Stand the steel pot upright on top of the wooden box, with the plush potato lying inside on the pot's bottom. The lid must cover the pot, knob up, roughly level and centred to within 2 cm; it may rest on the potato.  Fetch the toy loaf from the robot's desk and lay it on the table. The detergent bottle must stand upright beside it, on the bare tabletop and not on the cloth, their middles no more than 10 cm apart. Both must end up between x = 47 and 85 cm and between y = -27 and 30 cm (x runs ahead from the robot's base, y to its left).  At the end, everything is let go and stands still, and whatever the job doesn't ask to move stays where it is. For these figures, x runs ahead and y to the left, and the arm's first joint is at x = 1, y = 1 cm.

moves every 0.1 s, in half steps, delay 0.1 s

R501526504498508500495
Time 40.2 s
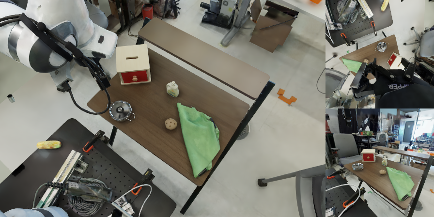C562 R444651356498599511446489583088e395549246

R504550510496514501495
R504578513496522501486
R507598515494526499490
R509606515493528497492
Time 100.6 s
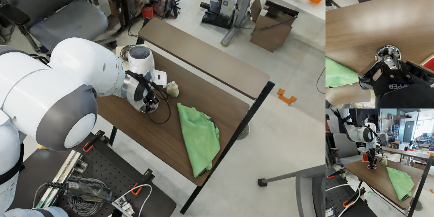C562 R477730375500600500429500571039e442584299

R498498498500500502460
R498498498500500502463
R497500496498500502473
R497500496498500502482
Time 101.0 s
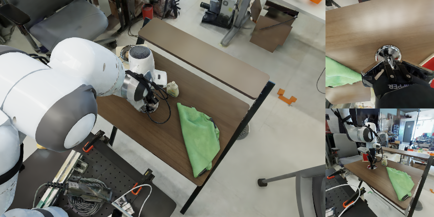C562 R477729376501600500429500571018e442583299

R495500497498500502482
R495500497498500502482
R497500496
hold
hold
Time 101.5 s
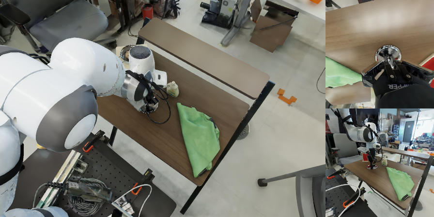C562 R477729375500600500430500571018e442583299

hold
R500476500
R500452502
R499410506502506500490
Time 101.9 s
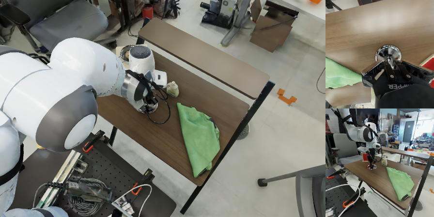C562 R476728375499600499430500571018e441582298

R500372510502514498490
R497350517502522498490
R490340524501526496490
R480348540501530496490
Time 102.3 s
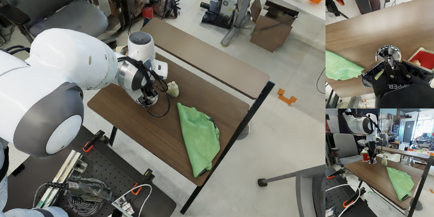C562 R476710378498600499436499577018e437575293

R473358557501532496490
R467378583501532496490
R465394603502532498490
R468422611502530498490
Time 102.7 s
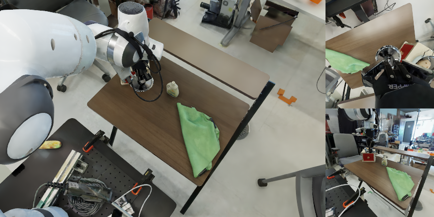C562 R471690386499600499447500585018e430568290

R474446612502528498490
R480466609502526498490
R482488612500526498490
R483502616500526498490
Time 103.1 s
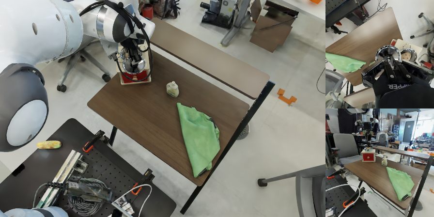C562 R464681398499600499457500590018e427570294

R484508620502526498490
R487522618501524496490
R492530609501522496490
R496536596501520494490
